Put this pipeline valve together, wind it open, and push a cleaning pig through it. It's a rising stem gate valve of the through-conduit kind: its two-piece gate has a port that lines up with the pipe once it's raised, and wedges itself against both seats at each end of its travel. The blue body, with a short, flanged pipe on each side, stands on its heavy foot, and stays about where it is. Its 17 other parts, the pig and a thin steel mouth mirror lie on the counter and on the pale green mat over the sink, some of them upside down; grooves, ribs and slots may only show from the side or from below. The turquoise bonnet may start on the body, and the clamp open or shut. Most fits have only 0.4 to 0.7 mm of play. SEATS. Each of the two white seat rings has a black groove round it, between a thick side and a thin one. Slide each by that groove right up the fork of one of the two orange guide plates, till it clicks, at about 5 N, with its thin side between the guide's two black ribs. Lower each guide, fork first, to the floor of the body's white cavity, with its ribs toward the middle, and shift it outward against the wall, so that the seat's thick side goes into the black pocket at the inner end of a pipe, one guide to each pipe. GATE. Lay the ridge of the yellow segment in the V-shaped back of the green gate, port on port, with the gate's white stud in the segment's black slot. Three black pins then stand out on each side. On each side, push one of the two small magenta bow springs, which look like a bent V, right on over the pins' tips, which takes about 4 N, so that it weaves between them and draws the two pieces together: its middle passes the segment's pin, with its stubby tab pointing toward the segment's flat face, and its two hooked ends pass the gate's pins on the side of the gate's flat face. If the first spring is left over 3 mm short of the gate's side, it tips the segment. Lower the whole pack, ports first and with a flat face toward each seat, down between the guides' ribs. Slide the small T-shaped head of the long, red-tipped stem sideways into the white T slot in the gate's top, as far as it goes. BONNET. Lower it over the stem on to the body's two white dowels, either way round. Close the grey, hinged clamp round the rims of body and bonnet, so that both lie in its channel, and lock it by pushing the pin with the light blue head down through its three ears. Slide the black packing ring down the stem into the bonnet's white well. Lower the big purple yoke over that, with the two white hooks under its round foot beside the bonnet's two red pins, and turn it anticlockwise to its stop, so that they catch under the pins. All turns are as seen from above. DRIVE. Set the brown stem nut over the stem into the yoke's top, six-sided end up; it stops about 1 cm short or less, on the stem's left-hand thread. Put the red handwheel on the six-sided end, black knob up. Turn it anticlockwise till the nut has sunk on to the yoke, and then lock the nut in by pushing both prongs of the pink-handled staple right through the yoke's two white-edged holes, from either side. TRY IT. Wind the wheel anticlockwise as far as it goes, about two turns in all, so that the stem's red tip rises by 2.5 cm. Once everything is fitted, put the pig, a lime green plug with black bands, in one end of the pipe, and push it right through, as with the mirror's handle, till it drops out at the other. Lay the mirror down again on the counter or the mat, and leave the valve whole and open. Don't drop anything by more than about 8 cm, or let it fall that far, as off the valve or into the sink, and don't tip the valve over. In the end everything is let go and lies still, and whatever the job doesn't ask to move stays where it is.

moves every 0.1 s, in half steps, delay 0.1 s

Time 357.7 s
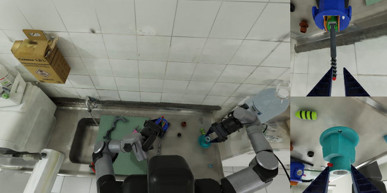C561 R598765315454586480540500408040e627693269 L518739340540565565415499553023e438736294

R486472512 L483472507
R493480508 L489484504
R490482510 L489486509
R485478511 L489482513e482472508
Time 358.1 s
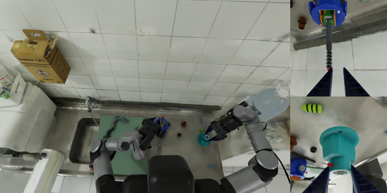C561 R596762316454586480540500408040e627693270 L516735341540565565415499553023e435731295

R482474513502502503490 L486478520e477466508
R481474511 L486478520
R481474511501504502490 L486478520
R479472512 L486478520
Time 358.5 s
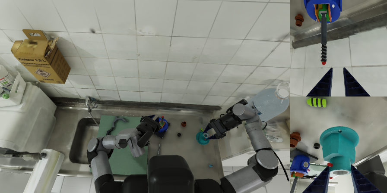C561 R592758319453586481538501408040e626692271 L513731344540565565415499553023e432726297

R481472511 L486478520e479470503
R483476510502502503490 L488482516e477468504
R481478511 L488482519
R481476511 L489484520
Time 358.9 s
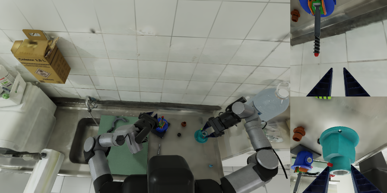C561 R589754321452586482536501407040e626691272 L511727348540565565415499553023e430722297

R478474510501502502490 L486482524
R478474510e495482503 L486482524
R476474511502502503490e494482506 L488482523e482472501
R481476511 L488480523e479468500
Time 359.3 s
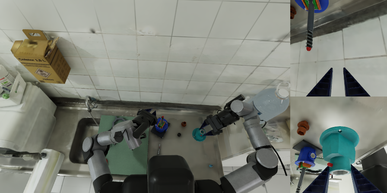C561 R584750323451585483536502407040e625689273 L509723352540564565415499553023e428719298

R483478510 L485482522
R482480508501502502490 L489486518
R481478511 L491486517
R479476512 L492488514
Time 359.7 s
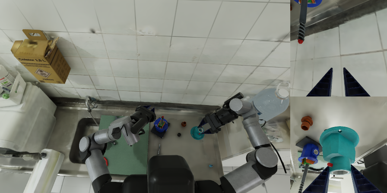C561 R581747324450585484534502406040e624688274 L507720355540565565415499553023e426715298

R476474511501502502490 L490488515e487480498
R478476510 L490486515e487478498
R478476510 L490488515
R476476511502502503490 L492488514
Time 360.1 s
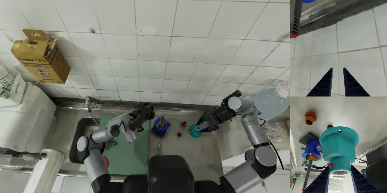C561 R577743326450585484533502406040e622687276 L506717358540565565415499553023e425712298

R478474510 L490486515
R482478508 L491488512
R479480507 L494494506
R478478510499502503490
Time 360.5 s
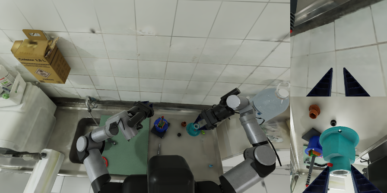C561 R573740328449585485532503405040e621686277 L504715360540564565415499553023e424710298

R478476510
R478476510e491482508 Le492490498
R475476509e490480506 Le491490496
R478478510500502500490
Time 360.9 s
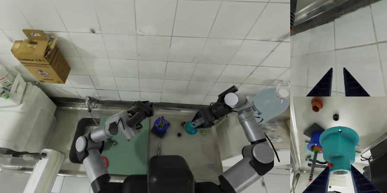C561 R569736330448584485531503405040e619685280 L504715360540564565415499553023e424710298

R476478511
R482480508
R481482506501502502490
R479480507
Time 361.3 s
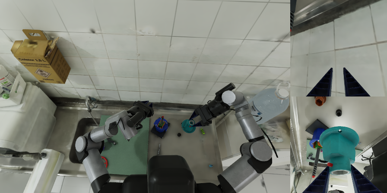C561 R565733332448584486530502404040e617683282 L504715360540564565415499553023e424709298

R475476509
R475476509
R475476509501502502490
R475478509
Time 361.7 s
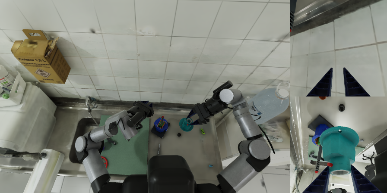C561 R560730333448584486529502404040e615682284 L504715360540564565415499553023e424709298

R476478511
R482480508
R482480508501502502490
R477480508
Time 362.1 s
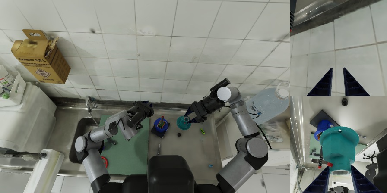C561 R556727335448584486528502404040e612681286 L504715360540564565415499553023e424709297

R475480509500502500490e485482506
R475480509e483480507
R476480511
R475480509501502502490
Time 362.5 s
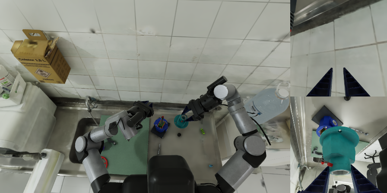C561 R551724337448584487528502404040e609679288 L504715360540564565415499553023e424709297

R475480509500504500490
R481484506
R481484506
R480484509
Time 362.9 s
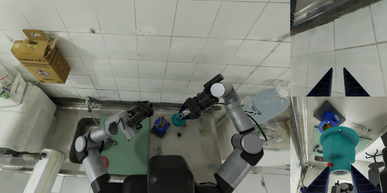C561 R547721339448585487526501403040e606677290 L504715360540564565415499553023e424709297

R474482508
R476482507500502500490
R476482507
R475482509502502499490
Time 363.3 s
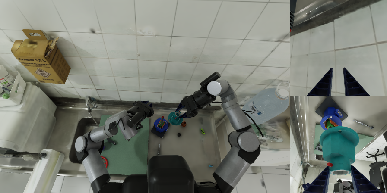C561 R542718340448585487525501403040e602676292 L504715360540564565415499553023e424709297

R475482509
R481484506500502500490
R481488506
R476490507502504499490
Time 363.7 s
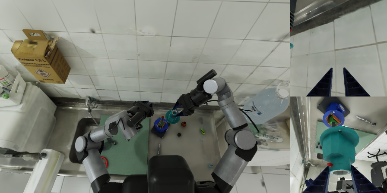C561 R537716342449585488524501403040e598675294 L504715360540564565415499553023e424709297

R473490506e483484503
R475488505502502499490
R476490507
R478490506
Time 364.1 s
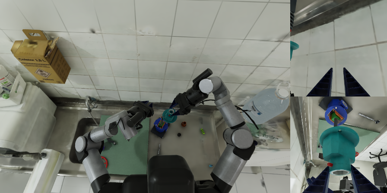C561 R532715343450586489523501403040e595673295 L504715360540564565415499553023e424709297

R482490505500502500490
R484490504
R484492504
R488492503500502500490
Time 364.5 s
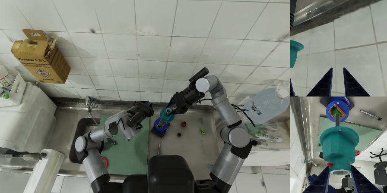C561 R529714344450586490522501402040e592672296 L504715360540564565415499553023e424709297

R489496502
R491502501
R493506500
R496506498
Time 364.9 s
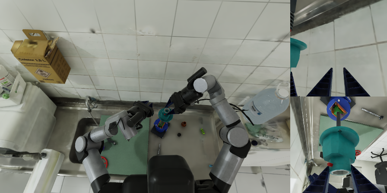C561 R527715344450586490521501402040e592672296 L504715360540564565415499553023e424709297

R496504498
R496502498
R496502500
R497502499
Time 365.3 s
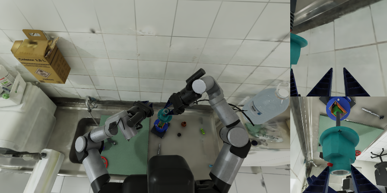C561 R526716343450586490521501402040e592673296 L504715360540564565415499553023e424709297

R497502499
R497502499
R496502500
R496504500
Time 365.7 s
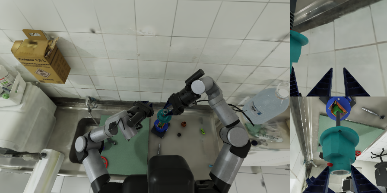C561 R525717343450586490521501402040e592673296 L504715360540564565415499553023e424709297

R497504499
R496504498
R497502499
hold
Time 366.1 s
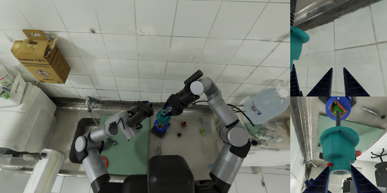C561 R524718343450586490522501402040e592674296 L504715360540564565415499553023e424709297

hold
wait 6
R498522501
R498544501
R502538499
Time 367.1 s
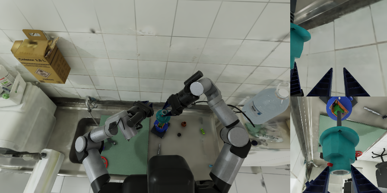C561 R524722343449586490521501402040e593675296 L504715360540564565415499553023e424709297

R503532501
R501532502
R503536501
R503520501
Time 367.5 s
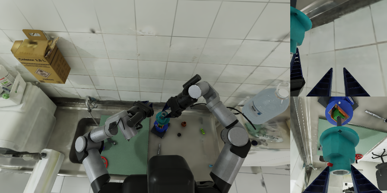C561 R524728344450586490521501402040e595677297 L504715360540564565415499553023e424709297

R503518501
R500518500
R502520499
R502516499
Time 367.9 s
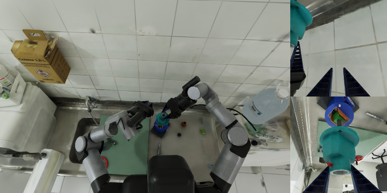C561 R524732344450586490521501402040e596679297 L504715360540564565415499553023e424709297

R503512501
R503510501
R500512500
R502516499
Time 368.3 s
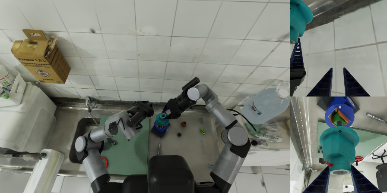C561 R523733344449586491521502402040e596679297 L504715360540564565415499553023e424709297

R503518498
R505516497
R507514496
R507514496
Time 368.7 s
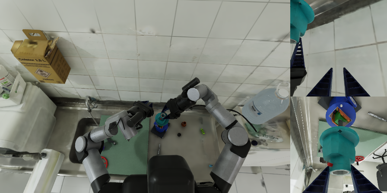C561 R523733344448585491521502402040e596680297 L504715360540564565415499553023e424709297

R507514496
R507514496
R508514498
R508514498
R507514496
R507514496
R507514496
R507514496
R507514496
R506514499
R506506499
R505498497
R503492498
R500486500
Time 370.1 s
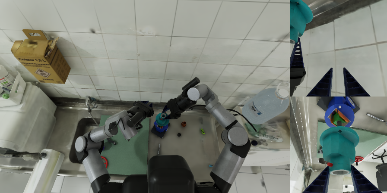C561 R524733344450586490521501402040e596679297 L504715360540564565415499553023e424709297

R500490500
R497496499
hold
hold
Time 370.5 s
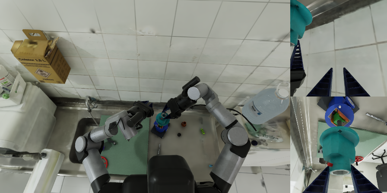C561 R524732344450586490521501402040e596679297 L504715360540564565415499553023e424709297

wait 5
R497502499
R495506499
R495510499
R499514498
R502514499
R504516500
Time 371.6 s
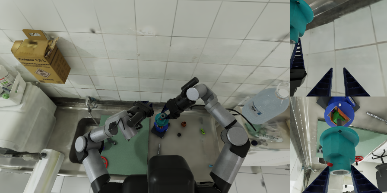C561 R522733343450586490521501402040e596679297 L504715360540564565415499553023e424709297

R505516501
R506516499
R505516497
R506516499
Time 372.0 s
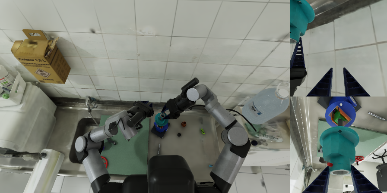C561 R522733344449585491521502402040e596679297 L504715360540564565415499553023e424709297

R506516499
R507516496
R507516496
R507516496
R508516498
R508516498
R508516498
R507516496
R507516496
R507516496
R508516498
R508516498
R508508498 L492496493500504500500
R507500496 L483490487501510502500
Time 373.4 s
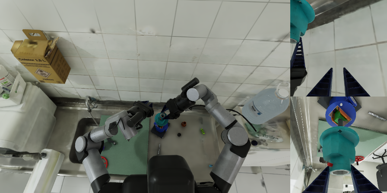C561 R523733344449585491521502402040e596679297 L504715359540565565416499554023e422709297

R503494498 L479488487503512501500
R503488501 L479488487501512502500
R501488502 L482492489501510502500
R500484500 L488494484501510502500
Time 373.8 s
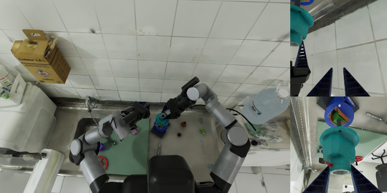C561 R523731343450586490521501402040e595678297 L500712357545564562421497561023e418709294

R499480498 L491500475501514502500
R500476500 L493498472501516502500
R500478500 L491498473499514503500
R500484500 L494498481501510502500
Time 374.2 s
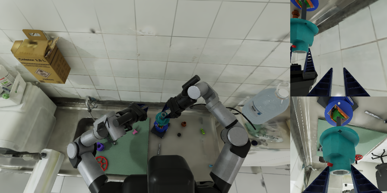C561 R523727343450586490521501402040e595677297 L498712351550565557428495569023e414709292

R500490500 L502504483501508502500
R500490500 L509510476498510501500
R498488501 L510510473498512501500
R500488500 L510510473500512500500
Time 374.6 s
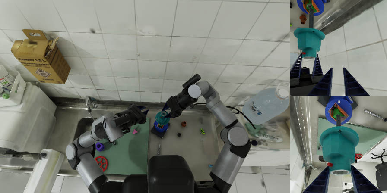C561 R523725343450586490521501402040e594676297 L499713347553566553433495574023e413710290

R500488500 L510510473501510502500
R500488500 L510510473499510503500
R500492500 L512510477498510501500
L514512480498508501500
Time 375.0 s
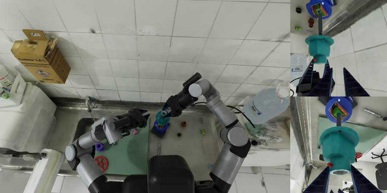C561 R523723343450586490521501402040e593675297 L502715342556567549439494579023e412711290

L518514478498508501500
L519516477498510501500e509518504
L519516477498510501500e511520503
L518514478497508499500
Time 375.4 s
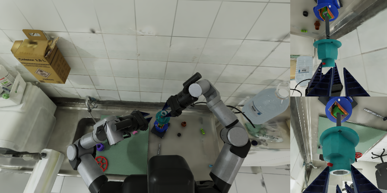C561 R523723343450586490521501402040e593675296 L505718338559568544444495582023e414713290

L518514478500508500500
L520516479500506500500
L521516481498506501500
L521516481497508499500
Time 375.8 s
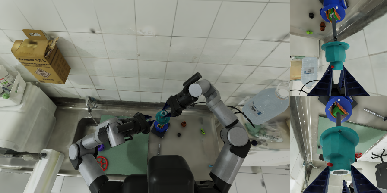C561 R523723343450586490521501402040e593675296 L509721334560568541447495585023e415716291

L521514481497508499500
L521516481498506501500
L523516480498506501500
L521512481498506501500
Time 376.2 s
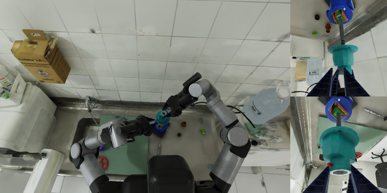C561 R523723343450586490521501402040e593675296 L513724330562569538451496587023e417717292

L521512484498506501500
L522512485499506498500
L523514484499506498500
L523516484498506501500
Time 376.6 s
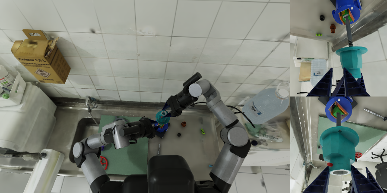C561 R523723343450586490521501402040e593675296 L517726328564569535454497589023e419719293

L525516483498506501500
L525514483497506499500
L522512485
L521512488500504500500
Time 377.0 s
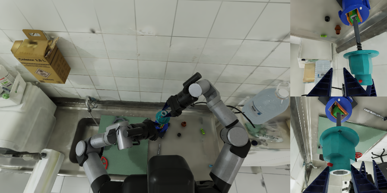C561 R523723343450586490521501402040e593675296 L521729325565569532457499590023e422720294

L524512486500506500500
L524514486
L522512490497504499500
L521510488
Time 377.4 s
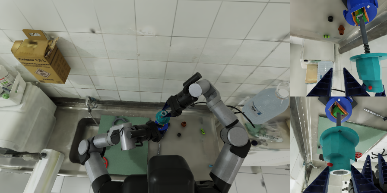C561 R523723343450586490521501402040e593675296 L525731323566570529460500592023e424722295

L517510490498504501500
L516508491
L515508494499504498500
L515508494e514514501
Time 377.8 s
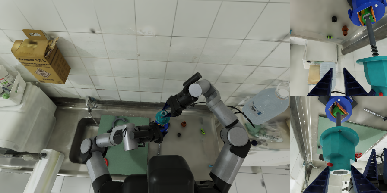C561 R523723343450586490521501402040e593675296 L529733321566570527462500593023e426723295

L507506496
L506506494
L509506495
L510508494498502501500
